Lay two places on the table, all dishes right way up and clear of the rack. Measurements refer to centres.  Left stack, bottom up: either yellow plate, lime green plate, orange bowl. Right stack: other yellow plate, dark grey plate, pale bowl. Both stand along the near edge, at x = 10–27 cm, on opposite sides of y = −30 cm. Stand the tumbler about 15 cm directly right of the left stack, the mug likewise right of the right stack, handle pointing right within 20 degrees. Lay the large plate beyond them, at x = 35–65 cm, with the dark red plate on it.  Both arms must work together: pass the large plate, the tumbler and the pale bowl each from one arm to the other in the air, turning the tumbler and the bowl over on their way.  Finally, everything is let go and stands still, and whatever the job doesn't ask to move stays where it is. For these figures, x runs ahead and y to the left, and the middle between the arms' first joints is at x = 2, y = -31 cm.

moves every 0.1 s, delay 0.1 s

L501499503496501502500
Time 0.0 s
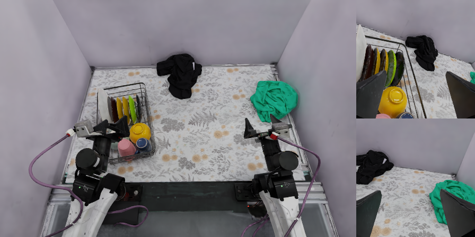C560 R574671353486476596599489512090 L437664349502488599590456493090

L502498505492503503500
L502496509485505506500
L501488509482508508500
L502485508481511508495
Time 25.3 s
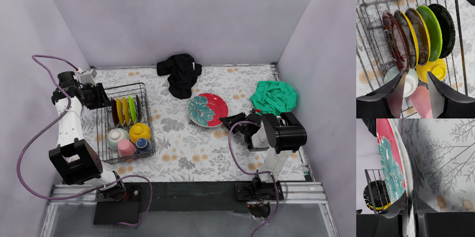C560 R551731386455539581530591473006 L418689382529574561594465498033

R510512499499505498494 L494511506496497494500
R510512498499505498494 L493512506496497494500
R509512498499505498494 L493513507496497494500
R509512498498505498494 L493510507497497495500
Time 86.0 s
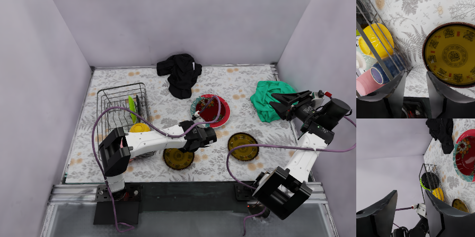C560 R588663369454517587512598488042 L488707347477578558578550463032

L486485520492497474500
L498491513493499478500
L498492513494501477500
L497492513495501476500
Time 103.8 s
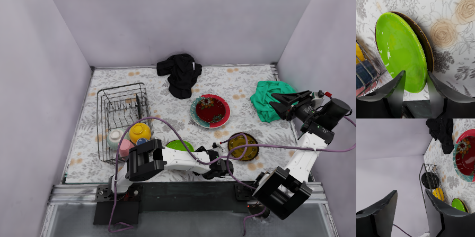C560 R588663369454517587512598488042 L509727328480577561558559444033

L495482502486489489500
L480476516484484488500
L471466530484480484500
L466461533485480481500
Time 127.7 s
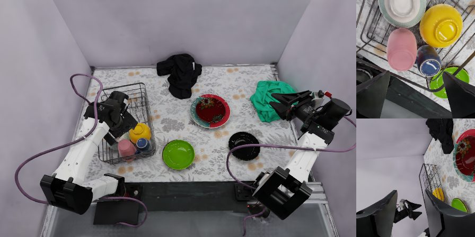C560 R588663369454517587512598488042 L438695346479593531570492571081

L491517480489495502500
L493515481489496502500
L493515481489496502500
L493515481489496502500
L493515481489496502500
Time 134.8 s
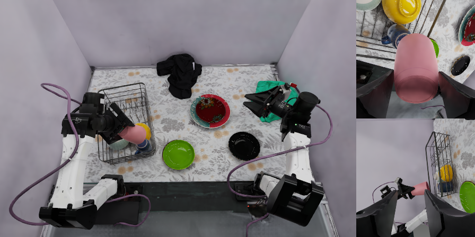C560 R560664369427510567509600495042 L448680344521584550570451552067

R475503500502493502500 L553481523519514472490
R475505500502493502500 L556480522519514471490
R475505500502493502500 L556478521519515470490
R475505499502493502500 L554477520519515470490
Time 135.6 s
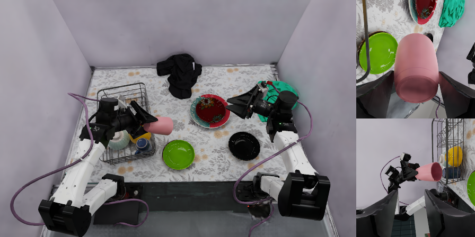C560 R542666365413505549505600499042 L473683353564555554551417524067

R475507497502493502500 L542474512516517469490
R475508497501493502500 L539477510514517471490
R475509496501493502500 L537478507514518471490
R477509496501494501500 L533478505513517473490
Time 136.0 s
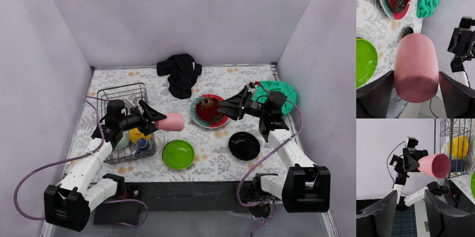C560 R534668363408504539504600499042 L483685357579536549533407515067

R481509497501495501500 L528477502513516475490
R484507498502497501500 L523475499513515478490
R490506500 L516472497513512482490
R492505500501500501500 L513474495511511485490
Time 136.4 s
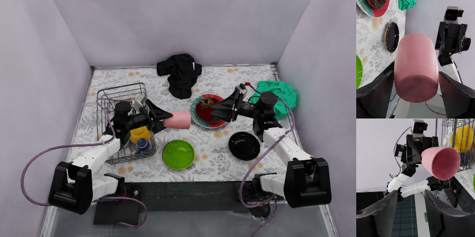C560 R528670361406503533503600500042 L489686360588520543518402509067

R493505501501500501500 L511477493510510487490
R492506500500499501500 L511482492508510488490
R491507500 L510488492506510488490
R491507500500499501500 L509488492506510489490
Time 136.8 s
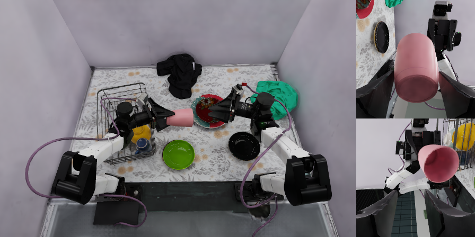C560 R526671360405503530503600500042 L492685361591511540510401505067

R492506500 L509488492506509489490
R494505501 L507485491507508491490
R497504502 L504484490507507493490
R499502502 L502484490506506495490
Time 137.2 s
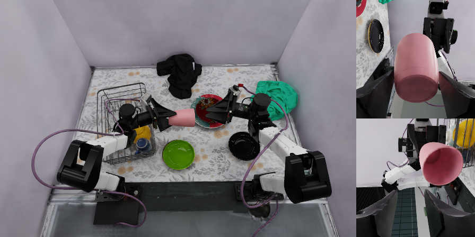C560 R524672359404502528502600500042 L494686362593505537504400504067

R499503503 L501486490506506496490
R499503503 L501488490505505496490
R499503503 L501489491504505497490
R499503502 L501491492503504497490
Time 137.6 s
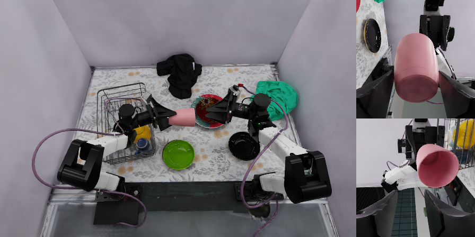C560 R524672360404502529502600501042 L494684361594502535502400501067

R500502502 L501494494502503498490
L500496497
L500498498
hold
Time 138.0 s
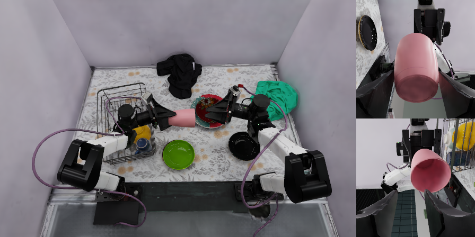C560 R524672360405502530502600501042 L494682359595499532500400499067

hold
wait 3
R490498499
R481496500499502500500
R473496500
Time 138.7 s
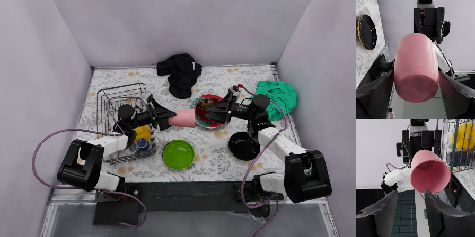C560 R522672359404502529502600501042 L494682359595499532500400499067

R474496502500503500500
R479496506500504500500
R486495508500505500500
R489493508501504500500
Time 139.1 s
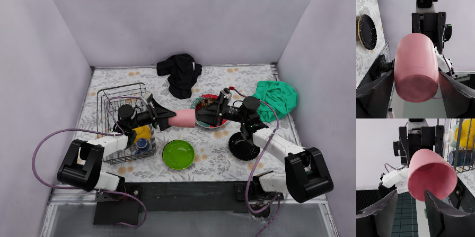C560 R514674358405503530503600499042 L494682359595500532500400499067

R490491507502503500500
R489491506
R489491505
R489491505
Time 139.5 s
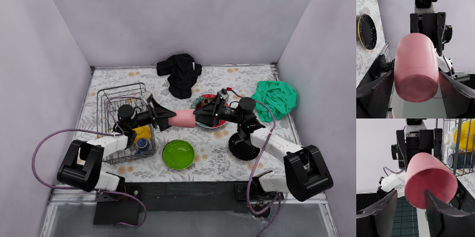C560 R511675358405504531503600498042 L494682359595500532500400500067

R490491505
R492490505
R494488505503501501500
R497486505504500502500
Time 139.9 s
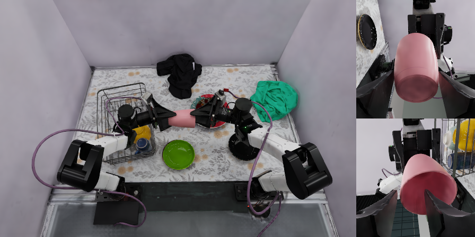C560 R509676358405505531504600496042 L494682359595500532500400500067

R498486505504500502500
R498486505504500502500
R498485504504500502500
R499485503504500502500
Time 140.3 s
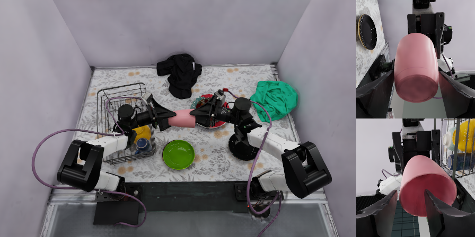C560 R508675359405504532504600498042 L494682359595500532500400500067

R499491502
R500496500
hold
hold
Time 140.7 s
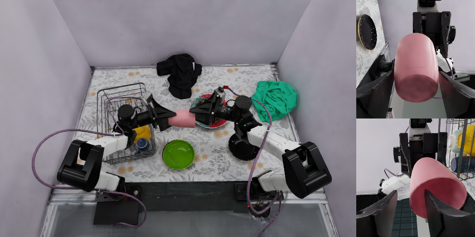C560 R508673360405502532502600500042 L494682359595500532500400500067

hold
R500499500500500500460
R500499500500500500460
R500499500500500500471
R500499500501500500495
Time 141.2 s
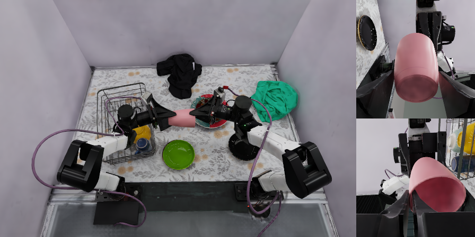C560 R508673360405503532502600498005 L494682359595499532500400499067

R500499500502500500495
R500499500502500500495
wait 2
L500502500499500501521
L500502501499500501521
L500501500499500501521
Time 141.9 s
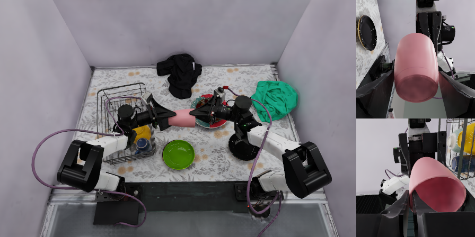C560 R508673360405502532502600499005 L494682359595500532500400500085

hold
hold
L500497501
L500498501
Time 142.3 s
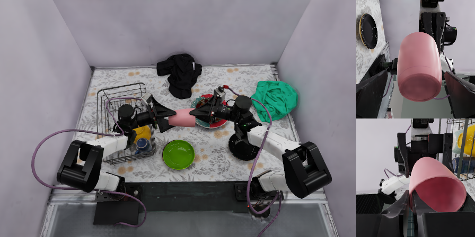C560 R508672360405502532502600501005 L494683359595501532501400501087

R506505499499500496495 L487498499502501500500
R512509498499501493495 L474498498502502500500
R512515496498501487495 L462503500499500501500
R510520494497502482495 L455511503495496503500
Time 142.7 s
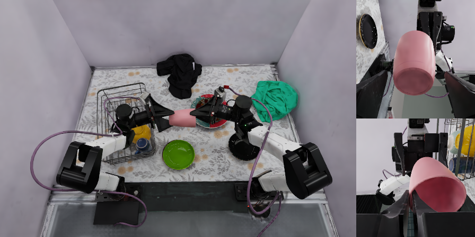C560 R510673360406505533506600502005 L489681360594500534500400499087

R505521493497501482496 L464516501492497503500
R504530491495502478496 L472523500487494505500
R504537491494503474496 L478529501483491506500
R505539488493503471496 L481535500480488510500
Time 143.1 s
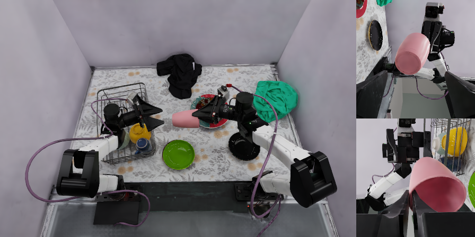C560 R511676359409520535522597503005 L479684362591506540503400507087

R507537487494503470496 L481538501478486513500
R510536485494503469496 L482536501477485516500
R511536483494503468496 L482531501477484518500
R513534482493502468496 L482522501479484521500
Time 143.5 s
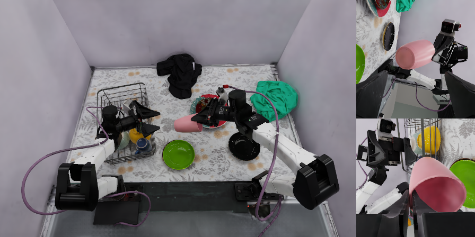C560 R511682357418542538546589502005 L475692361584525548513404527087

R515533482493502468496 L482516501481485522500
R517533483493502468496 L483515498481486524500
R518536483493502467496 L485516495481487525500
R520537483492502466496 L486515492481488525500
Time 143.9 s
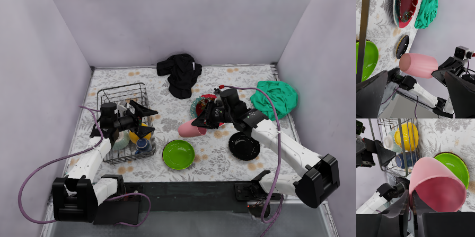C560 R511686353431561538567574501005 L471693362569548554527413542087

R522535483492502466496 L486512491482488525500
R524532483493502466496 L484511491482488526500
R526530482494502467496 L483510491483489526500
R528528481494502467496 L481511490483489526496
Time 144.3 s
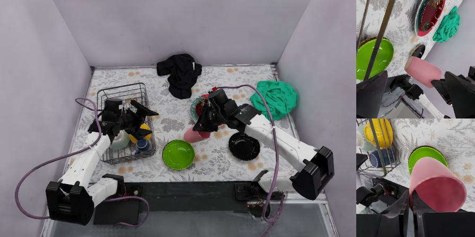C560 R513691350449578537584554500005 L469693359551568552541427555087

R529527481494502466496 L480514490482488526500
R530525482495502466496 L479515487482488526500
R532524482495501466496 L478513487482488527500
R532525482496501467496 L477512486483489526500
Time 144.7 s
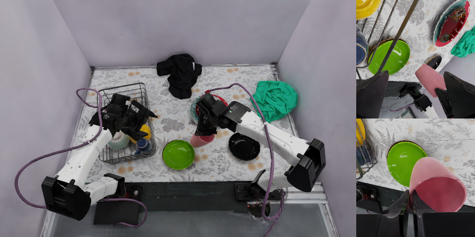C560 R516695346470589536595532501005 L466694356530584545552446566084

R531525484496501468496 L476511486484490526500
R526531484496501472496 L475512484484491526500
R522537485495500476496 L475512483485491525500
R520530488496502482496 L479509487489492519500
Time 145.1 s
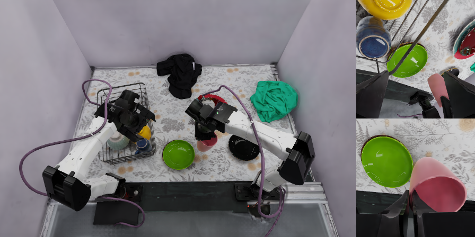C560 R518701343488593535599511504005 L462696352508593535559467574084

R521531489496502486496 L479511487489493519500
R522533490496503488496 L479510487490493519500
R521532490496503490496 L483509490490494517500
R517528492496503491496 L484511491492494515500
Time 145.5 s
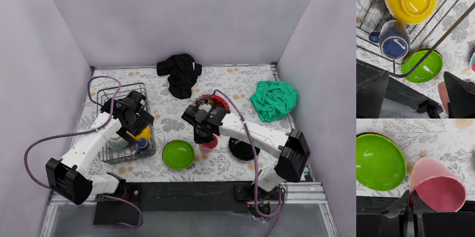C560 R520707342494594533600505504005 L458698349493596527561482578084

R515524493497503492496 L485512493493495513500
R515522494497503493496 L487512494494495511500
R516523493497503492496 L489513494494496510500
R516522492497503492496 L489514494494496510500
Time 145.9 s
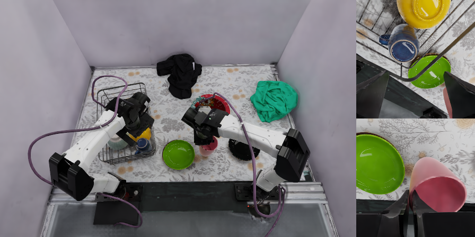C560 R519710342493594533600506504005 L457700348486596524560489579084

R516521492497503492496 L489515493494496510500
R517522492496503492496 L488517492493496510500
R517521492496503491496 L488517492493496510500
R517519492496503491496 L489514492494496508500
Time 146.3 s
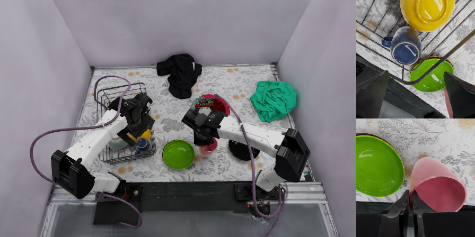C560 R519712343493594534600506504005 L456702347482596522560492580084

R517517492496503491496 L490511493495497507500
R518515491496502492496 L490510494495497506500
R518515491496502492496 L491509494495497506500
R516513492497502492496 L491509494495497506500
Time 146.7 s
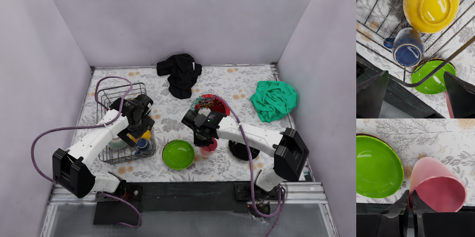C560 R521714342495594533600504503005 L455703347481596522559494580084

R512508494498502494496 L492508494496498506500
R509504496498501496496 L494505496497498504500
R506501496499501497496 L496502497
R504500497
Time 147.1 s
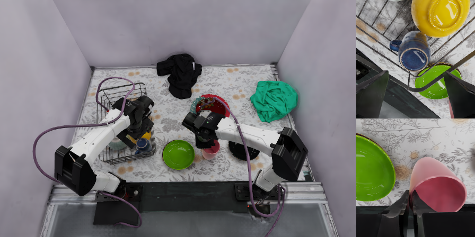C560 R523716341500595531600499501005 L453705346476595518558500582084

R502499498
hold
hold
hold
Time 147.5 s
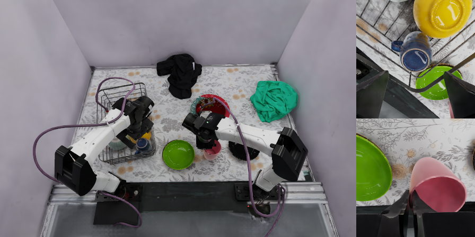C560 R524716340502595531600498501005 L453705345475595517558500582084

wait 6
R499499501500499501521
R499499501500499501521
R499499501500500501519
hold
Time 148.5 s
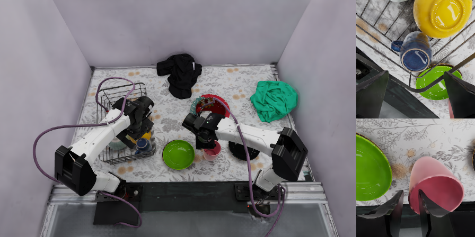C560 R524716340502595531600498501025 L453705345475595517558500582084

hold
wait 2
R499495500 L501508501
R499491500 L501515501502500500500
R498483499 L501522502
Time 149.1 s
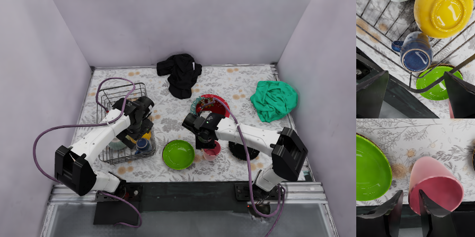C560 R524716340502595531600498501025 L453707344474595516558502582084

R498477499 L503522505503500499500
R498475500 L504516508505500499500
R500477500 L504511509505500498500
R501480498 L504508509505500499500
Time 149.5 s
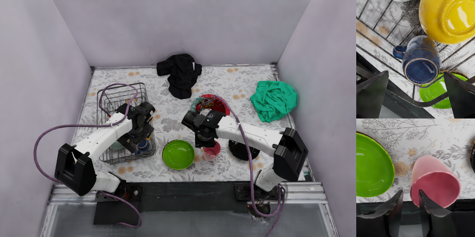C560 R523712341501595531600499501025 L453714344474595515558503581084

R501482498 L503507508504500499500
R500482498 L502506507504500499500
R501484499 L502506506503500500500
R500484499 L501506505
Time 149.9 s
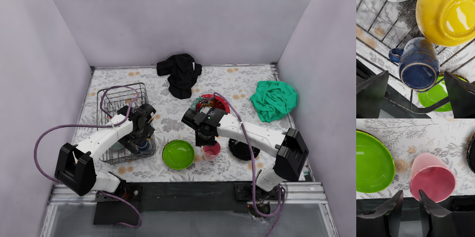C560 R523708340502595531600498501025 L453716344475595516558501581084

R500484499 L501506506
R500486499 L501505505
R500490499 L501503505
R500492499 L501501505
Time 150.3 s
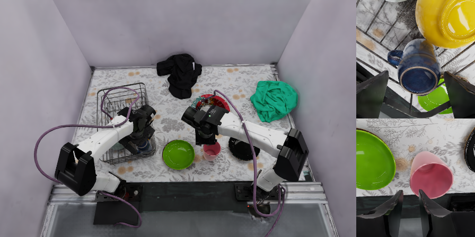C560 R523706340502595531600498501025 L453718344475595517558501581084

R499493499 L501501505
R499493499 L500501504
R498493500 L500501503
R498494500 L500501502
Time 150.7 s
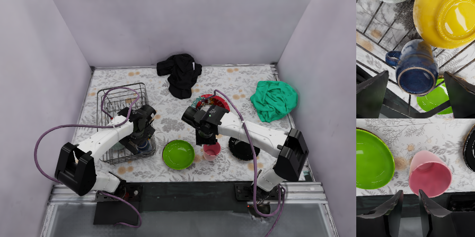C560 R524705340502595531600498501025 L453718345475595518558500581084

R499496500
hold
hold
hold
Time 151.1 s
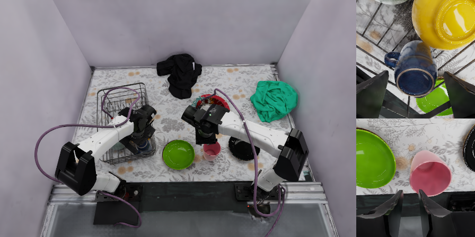C560 R524704340502595531600498501025 L453718345474595519558500581084

hold
hold
L500499500500500500460
L500499500500500500460
L500499500500500500460
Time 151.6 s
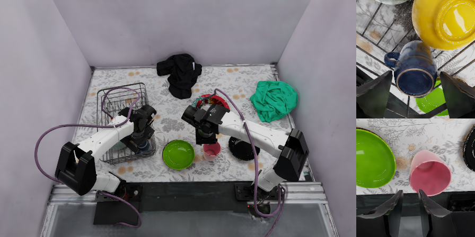C560 R523704340501595531600498501025 L453718345474595519558500581064

L500499500500500500460
L500499500500500500460
L500499500500500500460
R499497502500499503500 L498488499
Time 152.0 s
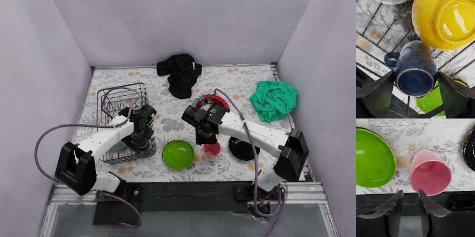C560 R523704340501595531600498501025 L453718345474595519558500581064

R499493504500499505500 L496476499499500500490
R498488507500499509500 L494461498498500501490
R497485510500499513500 L494449499
R495486511500499513500 L493451498498501500490
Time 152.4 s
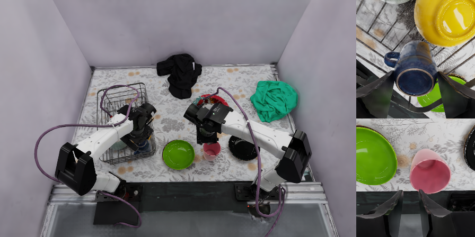C560 R524701341496595530600504501025 L454711346474595519558500581064

R492485511501498515500 L492452496499504499490
R491485511501497516500 L493452496500507497490
R491487510501497515500 L496457497501508495490
R491485511501497517500 L499458497507510490490
